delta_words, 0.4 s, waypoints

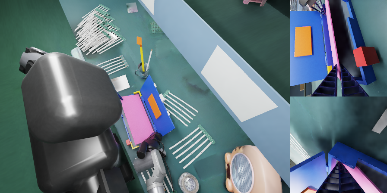R 54 946 174, 19 82 54, -75 48 -45, 0. L -163 908 397, 79 48 -39, -53 85 -4, 9. Camera 969, 0 91 42, 100 0 0

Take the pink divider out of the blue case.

R right 1 up 29 near 6 tipaway 0 L right 0 close 9
